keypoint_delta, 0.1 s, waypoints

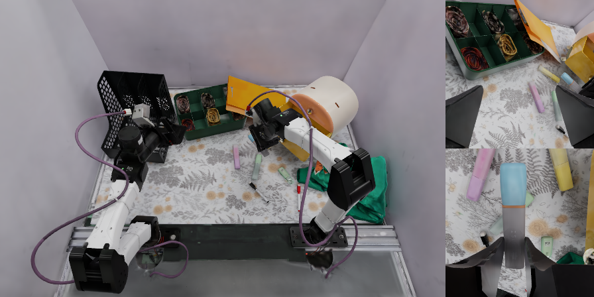R 134 820 500, -21 91 35, 88 2 47, 24. L -187 697 505, 39 18 90, 83 -49 -26, 90. Camera 955, -2 86 52, 100 2 0

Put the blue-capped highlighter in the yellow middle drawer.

R564423504496494499448494485 L500500500
